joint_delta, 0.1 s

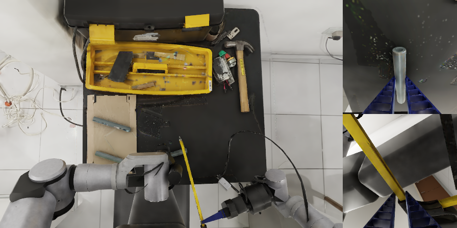R joints -3 -61 58 -72 -144 89 -130, -28 -181 147, -32 95 -5, -40 -18 -90, 21. L joints -38 16 -75 -101 27 80 -104, 175 -64 16, 5 -14 -99, 96 27 1, 20. Camera 285 7 870, 7 -10 -99, 1 -100 10

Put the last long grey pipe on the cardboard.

R500500500500500500500479 L508529497461500513493480
